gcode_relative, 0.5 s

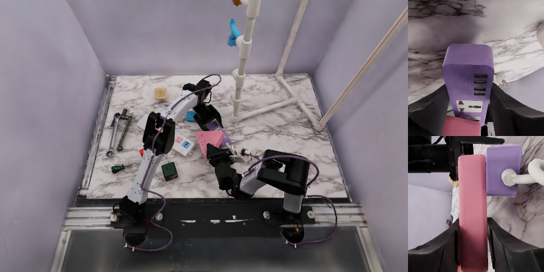R 267 -5 90, 99 7 -11, -7 -44 -90, 30. L 388 -24 49, -13 -45 -88, 49 -80 34, 50. Camera -168 40 952, 50 -1 -87, -1 -100 0

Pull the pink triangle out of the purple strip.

T1 G91 G1 X-10.8 Y29.7 Z22.7 A1.8 B-1.5 C-5.1 S0.0
T2 G91 G1 X-10.8 Y1.4 Z6.8 A-0.4 B-1.3 C-5.6 S7.6
